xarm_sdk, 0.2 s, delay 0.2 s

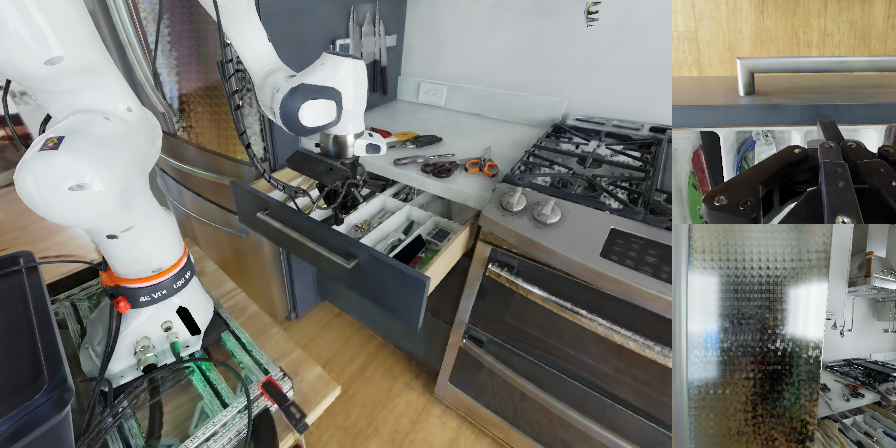R 373 -61 -9, -4 2 -100, -8 100 2, 0. Camera -57 -517 426, 55 60 -58, 73 -69 -2
arm.set_servo_cartesian([373.1, -61.4, -8.8, 178.8, -2.1, -175.6])
arm.set_gripper_position(0)

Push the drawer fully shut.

arm.set_servo_cartesian([316.1, -42.9, -17.1, 180.1, 0.0, -175.1])
arm.set_gripper_position(4)
